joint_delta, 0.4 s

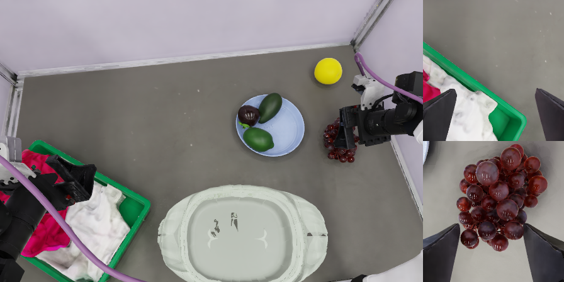R joints -20 106 81 -45 -17 -22, 380 -401 77, 38 18 -91, 11 -98 -15, 69. L joints -4 58 51 -20 5 -16, 331 258 230, 87 -14 -47, -1 -96 29, 87. Camera 146 -3 757, 38 -5 -93, -13 -99 0

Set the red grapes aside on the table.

R499497502493500503459
